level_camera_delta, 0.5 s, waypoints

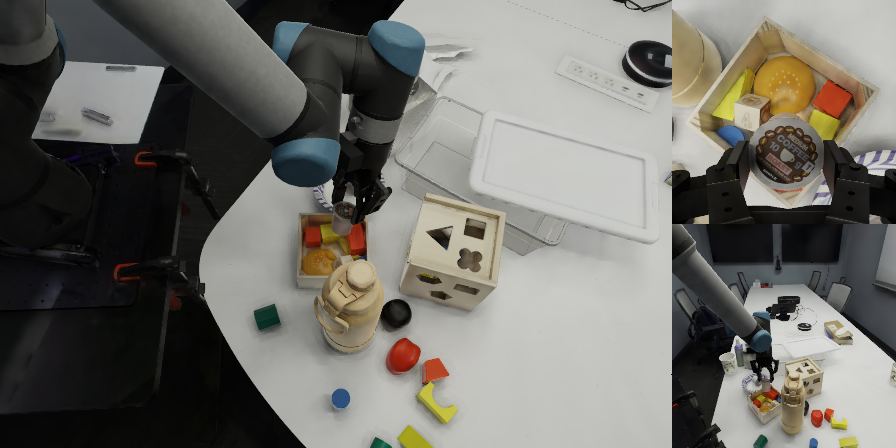R 19 658 367, -21 92 -32, -60 14 79, 45. Camera 791, 0 89 45, 100 0 0

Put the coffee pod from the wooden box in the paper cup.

R489464703528464489460
